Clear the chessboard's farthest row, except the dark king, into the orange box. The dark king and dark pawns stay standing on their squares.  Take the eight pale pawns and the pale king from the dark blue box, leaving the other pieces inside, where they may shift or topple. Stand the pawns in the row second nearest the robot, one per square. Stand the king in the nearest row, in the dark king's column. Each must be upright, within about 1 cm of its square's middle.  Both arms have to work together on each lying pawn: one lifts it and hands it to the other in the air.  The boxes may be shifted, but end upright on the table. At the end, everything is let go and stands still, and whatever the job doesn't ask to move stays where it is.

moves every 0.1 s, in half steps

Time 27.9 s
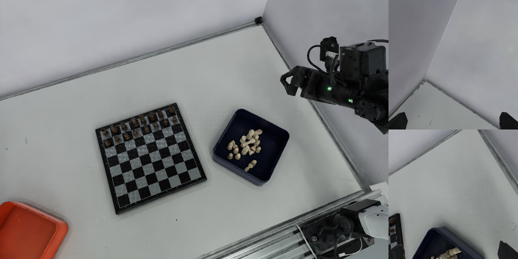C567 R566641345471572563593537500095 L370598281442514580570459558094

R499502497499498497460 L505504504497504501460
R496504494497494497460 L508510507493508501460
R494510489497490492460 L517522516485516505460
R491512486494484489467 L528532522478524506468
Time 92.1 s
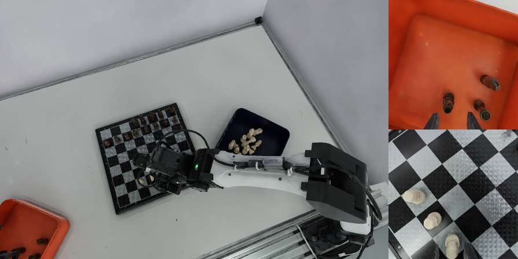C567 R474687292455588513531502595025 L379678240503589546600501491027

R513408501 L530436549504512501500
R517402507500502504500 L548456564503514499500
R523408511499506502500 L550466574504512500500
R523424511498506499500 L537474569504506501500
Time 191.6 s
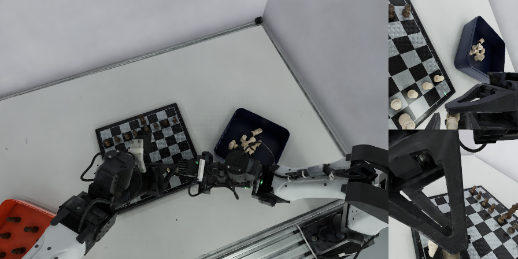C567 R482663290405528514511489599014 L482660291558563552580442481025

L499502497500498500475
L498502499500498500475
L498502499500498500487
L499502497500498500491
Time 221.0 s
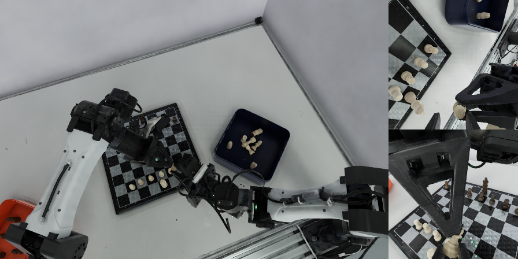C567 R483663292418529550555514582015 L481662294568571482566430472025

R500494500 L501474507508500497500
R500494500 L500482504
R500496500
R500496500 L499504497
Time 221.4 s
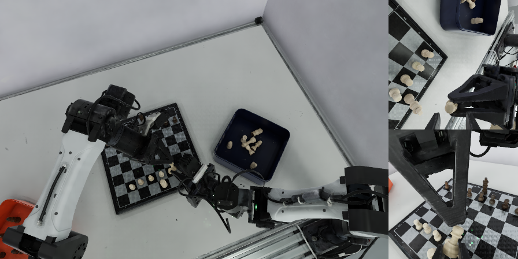C567 R483663292418528550555514582015 L481659295569571485565431469025

R500494500 L498504499
R500496500 L498504499
L498506499
L499508497
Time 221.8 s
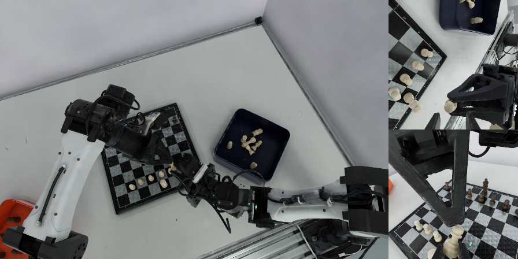C567 R483662292418528550555515582015 L481658295569571485565431468025

L501508498
L501508498
L499508497
L499510497
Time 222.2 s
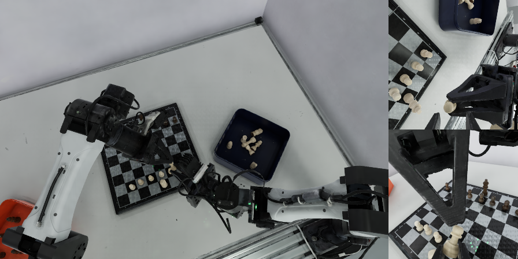C567 R483662292418528550555515582015 L481658295569571486565431468025

L500510496
L500510496
L500510496
L500508496
L500504496
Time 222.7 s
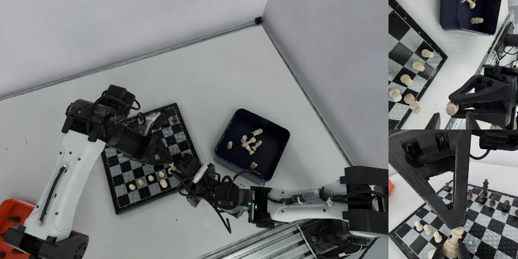C567 R483662292418528550555515582015 L481659295569571485565431469025

L500502496
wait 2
L500502496
L501502496498498499500
L501502496
L501502496
L503492503
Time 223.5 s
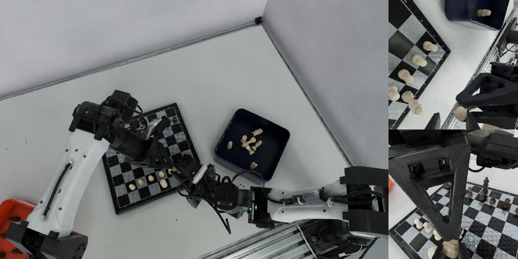C567 R483663291418529550555514582015 L481664292568570478566429475025

R499494502 L504470517519496497500
R500492506 L506472524523496496500
R502498505 L507486520517496496500
R502500505 L509500516513496494500
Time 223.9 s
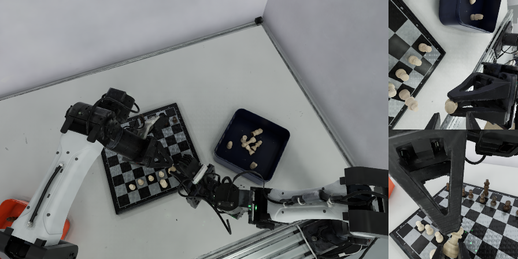C567 R483662291418527550555515582015 L481659293570570484565429472025

R501502503 L510512513509494495500
L512518509506494496500
L515508512509492493500
R502504501 L518500514512494492500
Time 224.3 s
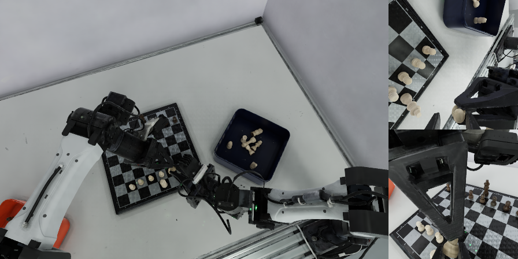C567 R483662291418527550555515582015 L481662293570570486566429475025

R502504501 L518500509510494491500
L518498509510496491500
L517502507508496490500
L517500507507498492500
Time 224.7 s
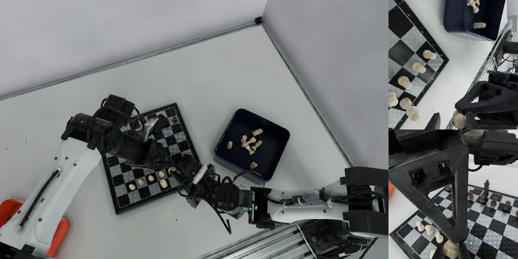C567 R483662291418527550555515582015 L482663294572569490565429475025

L516496504505500493500
L514494503505500493500
L513496501504502495500
L511496500504502495500
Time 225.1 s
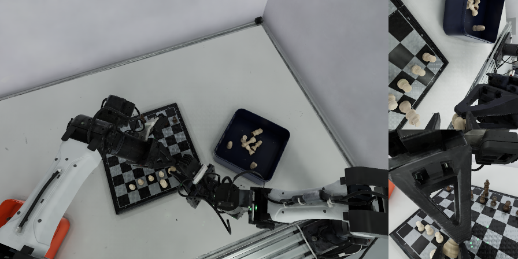C567 R483662291418527550555515582015 L483663295572569492565429474025

L510496497502502494500
L508496497
L505496498
L503496499
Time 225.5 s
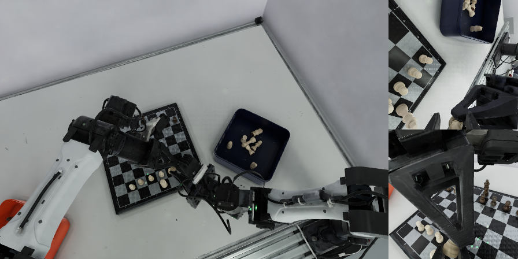C567 R483662291418527550555515582015 L484663295573567492564428473025

hold
hold
hold
hold
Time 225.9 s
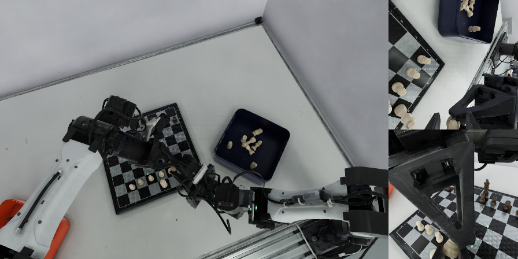C567 R483662291418527550555515582015 L484662295574567492563427473025

hold
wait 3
L498502499500500500474
L498500499500500500474
L500500500500500500487
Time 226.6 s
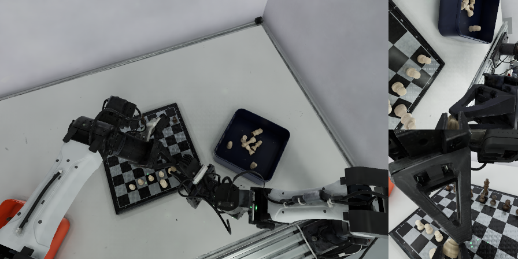C567 R483662291418528550555515582015 L484663294574567492563427473010

L500500500500500500491
L498500499500500500491
L498500499500500500491
L500500500
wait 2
L500498500
R500498500500500500514 L500498500
R500498500500500500512 L500498500
R500500500500500500511 L500500500
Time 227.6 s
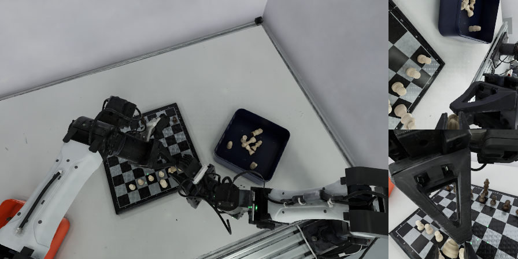C567 R483662291418528550555515582026 L484663294574567492563427473010

R500500500
hold
L500500500
R503500499
R505500498
R511498494 L493494501
R517498490 L488490502
R525496486 L477482504
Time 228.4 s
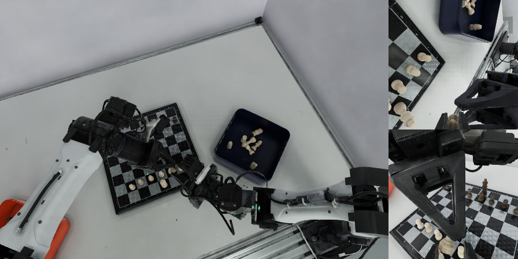C567 R485662291418528550555515582026 L484663293573567490563427475010

R529494481 L468474505504500501491
R532492478 L461478506513498505491
R536492475 L453486505520496510491
R541494484 L442500500529492518491
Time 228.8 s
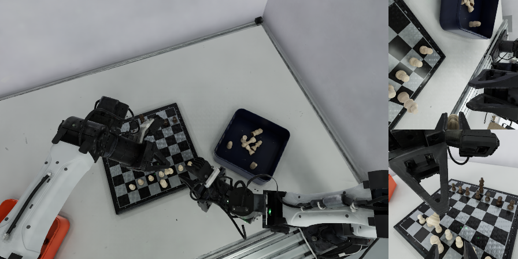C567 R490659289418527550555515582026 L480659291573568492564428474010

R544498492500500496500 L436518503537490526491
R551502503499500493500 L430536509543486532491
R553504513497500490500 L424544517551484535491
R559508524496500490500 L422550523554482537491
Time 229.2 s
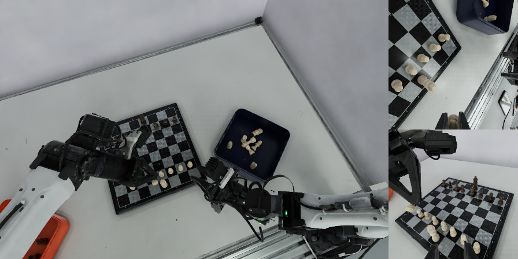C567 R498657289418528551556515582026 L471662285564576504573440468010

R561512531496498488500 L421550526555482539491
R564518534495496485500 L420548533557480540491
R562522533496492483500 L419546535557480540491
R556524531497490481500 L420546533557480540491
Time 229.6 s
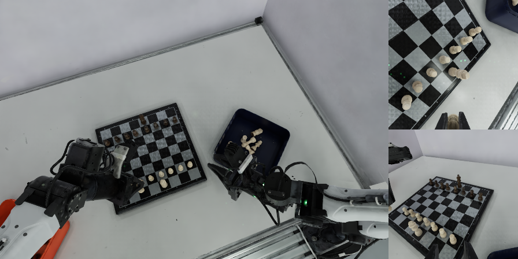C567 R510656297421531553559516579026 L461668282551583524583459463010

R552526527497488481500 L420544533557480540491
R546528520497488481500 L422544534559480541491
R540530514497486481500 L428540534558480538491
R525528503496486483500 L446526539548484530491
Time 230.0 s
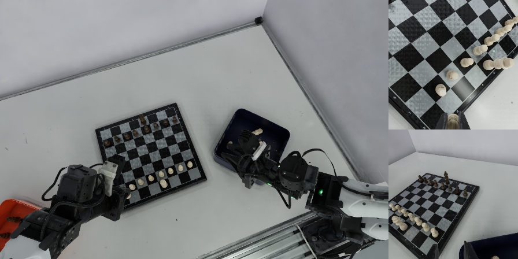C567 R518656303422534553560514579026 L450676279535583543591480463010

R516526498497486486500 L455520542543484526491
R512526496496488488500 L465514544540488524491
R513524499498490488500 L467520534536488523491
R513520501499492491500 L467518528532488521491
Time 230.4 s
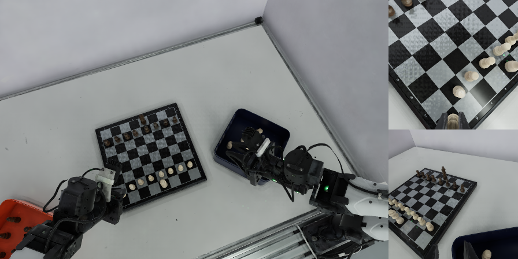C567 R521657304422538551559514580026 L446680280527580554593492465010

R505518498499492491500 L473508530528490517491
R503516497499492493500 L481502531523492513491
R503516497499492493500 L485502533520492510491
R504512500500492494500 L485510526516494509491
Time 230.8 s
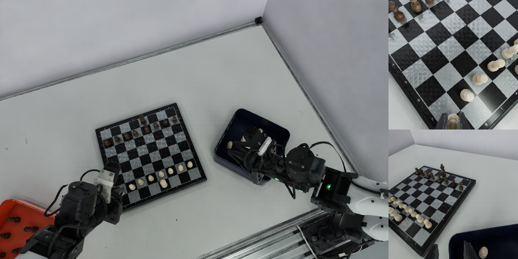C567 R522658305423539550558514580026 L445680281524577559594497466010

R506512500500494494500 L486522520512494509491
R506514500500494494500 L484526517509494510491
R503514497499494493500 L484526517507494509491
R501514496499492493500 L485526516505494509491
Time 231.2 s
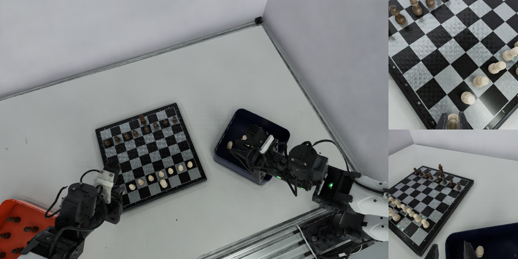C567 R523658306423539550559513580026 L445680282525575561594497465010

R498514495500492494500 L484526513504494510491
R498512495500494496500 L484524513504494510491
R496510494500494496500 L484524513504494510491
R496510494500494496500 L484522513504494510491
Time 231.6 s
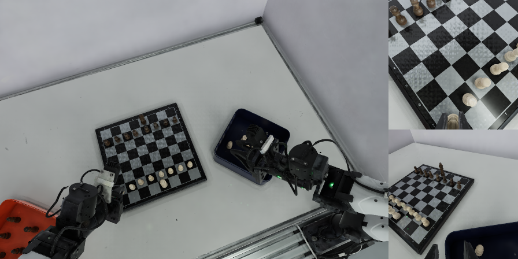C567 R524658305423540549558513580026 L445682282523575562594499466010

R495510496500494496500 L486520509503494508491
R497508497 L490510509502496505491
R498508499 L495500507
R499506502 L498496506
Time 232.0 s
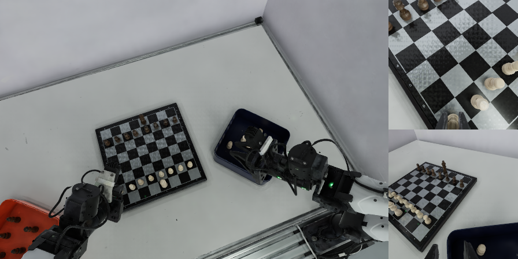C567 R523659304422541547556512582026 L443684283520575563595502468010

R499504502 L501496503
hold
hold
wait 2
L502498501500500500516
